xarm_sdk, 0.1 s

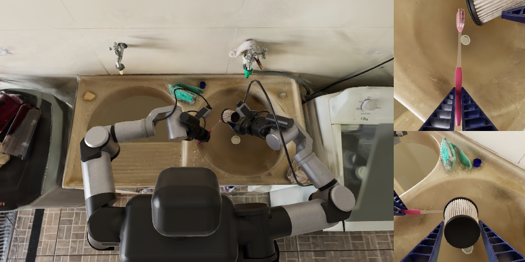R 438 -218 104, 51 56 -65, 73 -68 -1, 59. L 368 -94 55, 12 -45 -89, -60 -74 29, 11. Camera 57 -43 1128, 30 -1 -95, -1 -100 1
right.set_servo_cartesian([438.4, -217.5, 103.8, -179.6, -49.3, 46.9])
right.set_gripper_position(486)
left.set_servo_cartesian([368.2, -93.7, 55.2, 161.9, -21.2, -32.2])
left.set_gripper_position(94)

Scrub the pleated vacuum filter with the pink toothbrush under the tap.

right.set_servo_cartesian([416.1, -196.0, 106.1, -180.4, -45.3, 48.5])
right.set_gripper_position(329)
left.set_servo_cartesian([354.2, -67.9, 59.7, 165.1, -18.0, -30.8])
left.set_gripper_position(0)
